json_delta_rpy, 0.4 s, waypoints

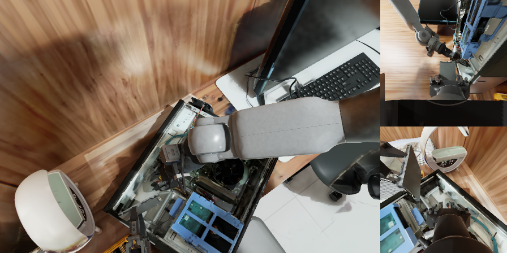R 574 98 57, 13 51 -85, 97 -26 -1, 30. L 506 163 186, 91 -40 -9, -9 2 -100, 70. Camera 396 90 809, 34 -23 -91, -55 -83 1

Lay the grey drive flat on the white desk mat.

{"right": {"position": {"x": -10.7, "y": -48.5, "z": 99.4}, "rotation": {"roll": 0.2, "pitch": -0.3, "yaw": 0.0}, "grip": 0.34}, "left": {"position": {"x": -0.8, "y": -11.0, "z": 8.8}, "rotation": {"roll": 1.4, "pitch": 5.3, "yaw": -1.1}, "grip": 0.32}}
